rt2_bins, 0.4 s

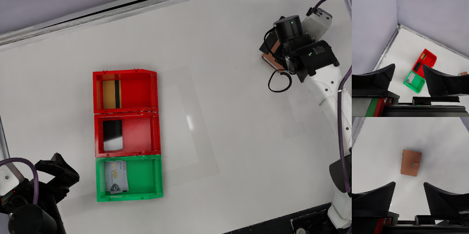R 484 -298 121, 35 -34 -87, -75 -67 -4, 86. L 348 342 346, 84 23 -49, 35 -92 18, 86. Camera 294 66 1162, 10 -3 -99, -27 -96 0

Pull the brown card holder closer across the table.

0 135 128 113 133 137 117 0 128 128 128 128 128 128 0
